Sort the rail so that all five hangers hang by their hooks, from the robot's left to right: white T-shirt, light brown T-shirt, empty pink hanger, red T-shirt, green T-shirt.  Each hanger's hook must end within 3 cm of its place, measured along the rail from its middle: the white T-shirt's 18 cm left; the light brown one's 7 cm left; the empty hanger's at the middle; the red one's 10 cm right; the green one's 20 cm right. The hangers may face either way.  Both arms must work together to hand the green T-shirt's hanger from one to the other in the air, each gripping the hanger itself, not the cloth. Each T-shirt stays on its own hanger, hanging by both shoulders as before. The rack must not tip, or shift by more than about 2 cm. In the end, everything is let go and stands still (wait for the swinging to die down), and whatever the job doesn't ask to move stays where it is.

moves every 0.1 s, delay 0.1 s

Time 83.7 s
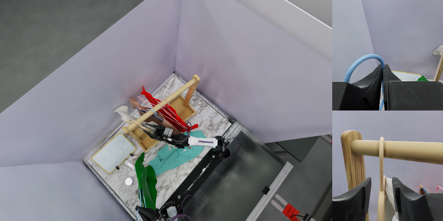C574 R470734290420450532538499593036 L469705196420475555555509583004

R548486432498490494500 L545501518500531505497
R543497433499489490500 L546501518500531504497
R536512435499488486500 L547502518500531504497
R531522434500487483500 L548502518500532504497
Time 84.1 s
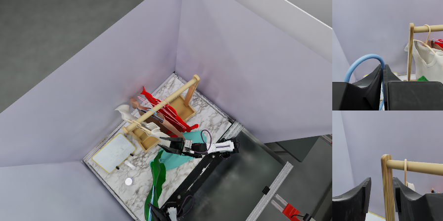C574 R493719268420445523524505597036 L483705200443472577578509561004

R532528434501485481500 L547505517499531503497
R535529434502484481500 L548506518499530503497
R541530438503482480500 L556509525498532501497
R545530440504481481500 L562512529497533500497
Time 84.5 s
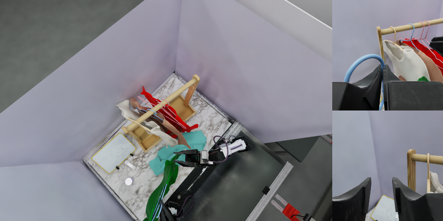C574 R513716249414450509506508600036 L497707203470471591593511534004

R543533446505481481500 L559508533499526499497
R540537449506481481500 L555506537499520498497
R523539458507486482500 L552504543500513497497
R510540464508490483500 L548501547501507497497
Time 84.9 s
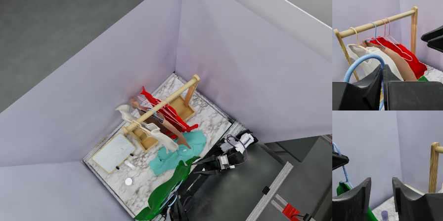C574 R535714236411455490484510598036 L514711213498474597599512506004

R493539472509495485500 L538500545502501497497
R483537475509498487500 L525498540503496497497
R480534477509499489500 L512494527505494497497
R480530478508499491500 L504491516506494497497
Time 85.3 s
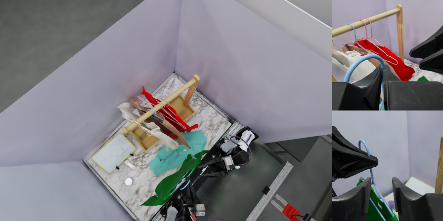C574 R541717233409461484479510597036 L529714229502477597599513500004

R481527479507499492500 L497488504506495497497
R482526479507499492500 L496489500505497498497
R483523481506499493500 L498494500503498499497
R487519485505499494500 L500497500
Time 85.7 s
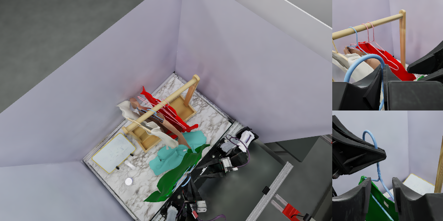C574 R538720231408465483479508597036 L529712231498473596599510505004

R493511492503500497500
R499501498
R503495502
R502494503
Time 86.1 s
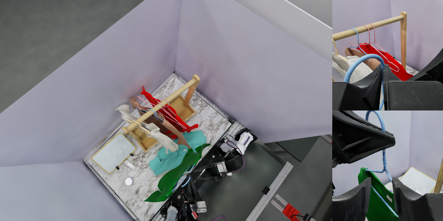C574 R535726227406470481478505597036 L528712231497472596599510506004

R502494503
R502494503
R502494503
R502495502
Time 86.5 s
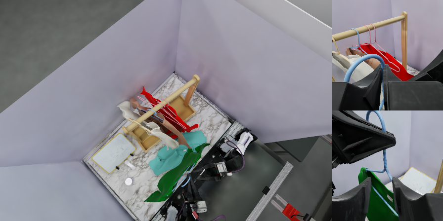C574 R535725227407470481478505597036 L528712231497472596599510506004

R502495502
R502496502
R502497502
R501498501
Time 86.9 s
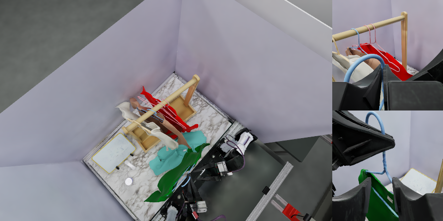C574 R536725228407469481479506598036 L528712231497472596599510506004

R501498501
R501498501
R501498501
R501498501
